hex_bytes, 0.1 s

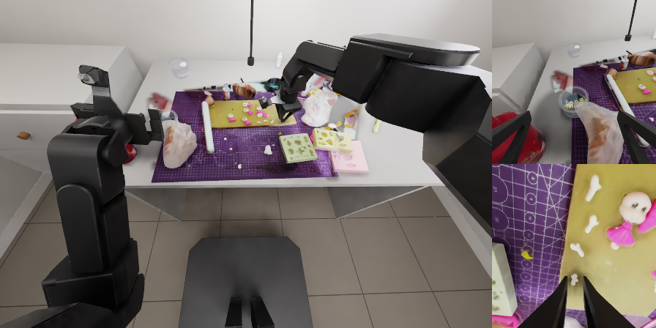R 158 441 467, 0 100 0, -27 0 96, 18. L -253 267 291, -11 35 93, 99 14 6, 99. Base. Camera 464, 3 87 50, 100 -3 0

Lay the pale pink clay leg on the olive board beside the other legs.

80B7EC7BB81B7F27FFB81800800800800800800020800800800
